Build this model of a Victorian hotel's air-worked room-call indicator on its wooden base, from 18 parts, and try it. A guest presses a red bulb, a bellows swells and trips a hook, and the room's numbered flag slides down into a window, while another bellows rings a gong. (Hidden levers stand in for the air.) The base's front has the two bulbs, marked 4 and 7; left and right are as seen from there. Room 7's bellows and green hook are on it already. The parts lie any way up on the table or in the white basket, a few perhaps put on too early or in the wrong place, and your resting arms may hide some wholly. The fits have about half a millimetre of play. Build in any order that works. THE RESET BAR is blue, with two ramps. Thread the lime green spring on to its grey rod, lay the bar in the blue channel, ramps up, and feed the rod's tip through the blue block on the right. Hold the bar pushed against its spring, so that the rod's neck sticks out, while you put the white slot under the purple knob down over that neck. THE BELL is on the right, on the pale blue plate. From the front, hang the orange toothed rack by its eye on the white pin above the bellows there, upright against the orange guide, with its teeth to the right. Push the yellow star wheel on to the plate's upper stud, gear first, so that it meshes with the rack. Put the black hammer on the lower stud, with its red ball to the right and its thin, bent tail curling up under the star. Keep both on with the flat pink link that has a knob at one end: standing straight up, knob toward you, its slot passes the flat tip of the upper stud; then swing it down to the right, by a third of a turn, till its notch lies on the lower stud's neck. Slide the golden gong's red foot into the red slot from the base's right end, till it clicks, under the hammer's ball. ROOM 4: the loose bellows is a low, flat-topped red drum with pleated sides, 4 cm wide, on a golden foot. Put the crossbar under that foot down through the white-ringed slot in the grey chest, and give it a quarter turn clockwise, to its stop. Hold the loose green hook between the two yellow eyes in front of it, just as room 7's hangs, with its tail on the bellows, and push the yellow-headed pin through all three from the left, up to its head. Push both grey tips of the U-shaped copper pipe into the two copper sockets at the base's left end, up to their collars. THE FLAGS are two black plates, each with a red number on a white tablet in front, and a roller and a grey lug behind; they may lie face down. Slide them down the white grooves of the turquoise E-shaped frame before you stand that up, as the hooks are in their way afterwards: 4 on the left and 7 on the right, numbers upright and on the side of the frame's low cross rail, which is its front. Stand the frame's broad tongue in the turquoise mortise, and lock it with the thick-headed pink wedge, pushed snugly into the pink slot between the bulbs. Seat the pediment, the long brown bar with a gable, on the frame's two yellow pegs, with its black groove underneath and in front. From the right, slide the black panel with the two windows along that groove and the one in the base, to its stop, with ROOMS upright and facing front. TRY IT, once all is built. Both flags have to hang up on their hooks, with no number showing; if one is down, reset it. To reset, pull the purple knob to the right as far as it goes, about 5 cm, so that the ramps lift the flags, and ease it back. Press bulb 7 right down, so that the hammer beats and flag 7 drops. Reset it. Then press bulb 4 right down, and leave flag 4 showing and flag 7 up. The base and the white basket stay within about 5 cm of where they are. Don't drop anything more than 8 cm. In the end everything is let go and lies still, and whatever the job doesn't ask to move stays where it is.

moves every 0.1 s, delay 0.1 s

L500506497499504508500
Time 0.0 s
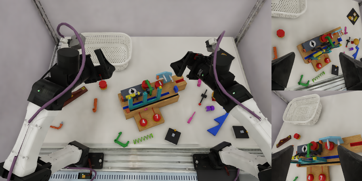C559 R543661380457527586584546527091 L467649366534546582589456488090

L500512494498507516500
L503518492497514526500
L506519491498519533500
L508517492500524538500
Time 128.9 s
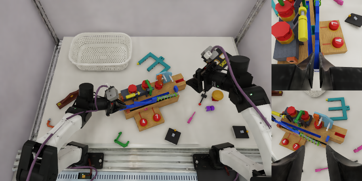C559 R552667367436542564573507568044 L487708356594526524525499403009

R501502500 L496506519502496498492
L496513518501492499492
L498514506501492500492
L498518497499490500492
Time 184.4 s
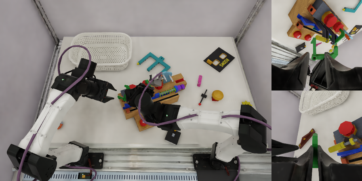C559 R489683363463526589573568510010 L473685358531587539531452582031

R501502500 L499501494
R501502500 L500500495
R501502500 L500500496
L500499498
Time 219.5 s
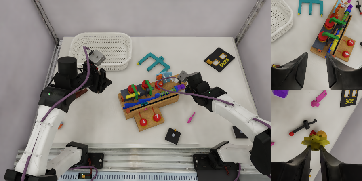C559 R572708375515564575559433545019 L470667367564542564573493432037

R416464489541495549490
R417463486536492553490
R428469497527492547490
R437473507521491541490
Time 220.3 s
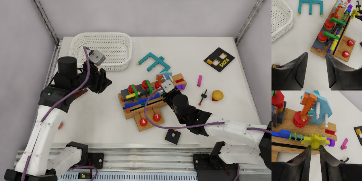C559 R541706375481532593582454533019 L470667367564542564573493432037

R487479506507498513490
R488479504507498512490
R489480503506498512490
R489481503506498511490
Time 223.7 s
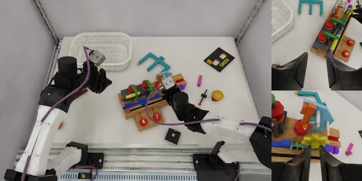C559 R537703378476527593586461533019 L470667367564542564573493432037

R497489505502501503490
R499496502
hold
hold
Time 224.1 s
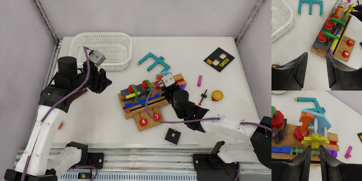C559 R536701379476525594587462532019 L470667367564542564573493432037

hold
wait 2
R500499500
R501498500
R501498500
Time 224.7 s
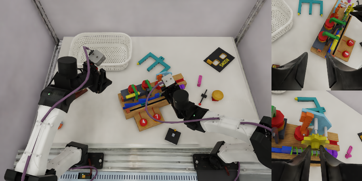C559 R536701379476525594587462532019 L470667367564542564573493432037

R501498500
R500498501
R500498502
R499498503
R499498504
R498498505
R498499506
R499499505
R499499504
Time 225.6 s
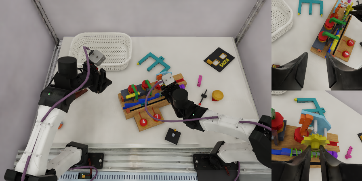C559 R536700381477525594587462532019 L470667367564542564573493432037

R499499502
R498499502
R498499502
R498499502
R499499501
hold
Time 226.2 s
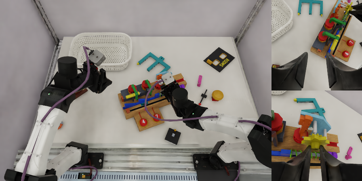C559 R536701381476525594587463532019 L470667367564542564573493432037

hold
hold
R499499503
R498499506
R497499506
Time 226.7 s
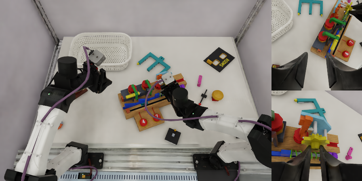C559 R536701382476525594587463532019 L470667367564542564573493432037

R497499506
R497499506
R497499508
R497499509
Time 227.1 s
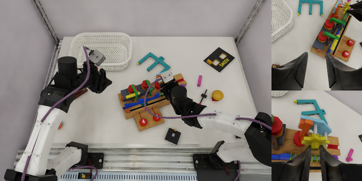C559 R535701384476525594587463532019 L470667367564542564573493432037

R498499506
R498499506
R498499507
R498499506
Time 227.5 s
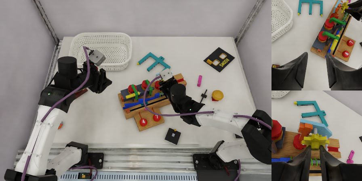C559 R534701386476525594587464532019 L470667367564542564573493432037

R498499506
R498499506
R497499508
R497499509
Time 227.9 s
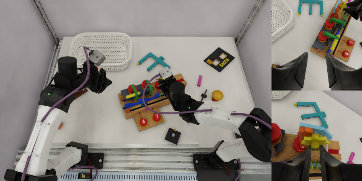C559 R533701388476525594587464532019 L470667367564542564573493432037

R498499507
R499499503
hold
R500500500500500500490
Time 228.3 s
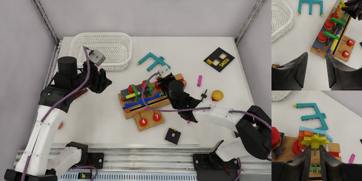C559 R533701389476525594587464532019 L470667367564542564573493432037

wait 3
R500500500500500500516
R500500500500500500516
R500500500500500500514
hold
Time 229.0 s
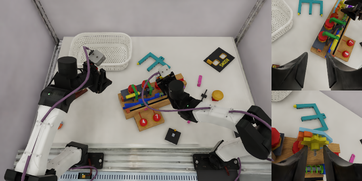C559 R532700390476524594588464532034 L470667367564542564573493432037

R500502499
R500502499
R501502499
R501502499
R501503499
R501502496
R501502493
R502501489
R504501486
R509501479498501498500
R513502471497502497500
R520508457494503493500
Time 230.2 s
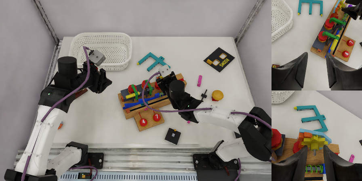C559 R532697387475523594588464532034 L470667367564542564573493432037

R526516447491505490500
R538524452484502482510
R548531462479499475510
R565542487470501470524
